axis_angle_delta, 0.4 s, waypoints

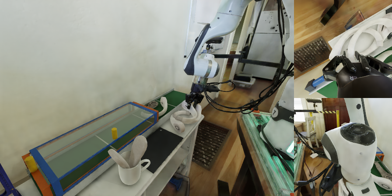R 347 -324 60, 14 12 -98, 70 69 18, 43. Camera 318 571 514, 33 -85 -42, -93 -36 0

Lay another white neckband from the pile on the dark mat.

position: 0.2 0.1 -0.8; rotation: 0.34 -0.93 0.11 0.7; gripper: 4.4
